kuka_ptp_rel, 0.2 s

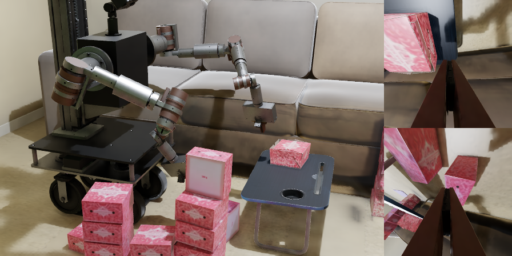R joints -25 94 -27 -88 24 62 -123, 325 -29 226, 44 36 -82, -89 30 -35, 0. L joints -6 74 29 -73 -89 81 30, 568 287 396, 12 36 -93, -98 17 -6, 0. Camera 944 -1739 1142, -32 88 -34, 94 34 0

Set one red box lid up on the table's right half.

R: PTP_REL {A1 -0.78, A2 0.27, A3 -0.07, A4 -0.96, A5 0.38, A6 2.57, A7 -0.50}
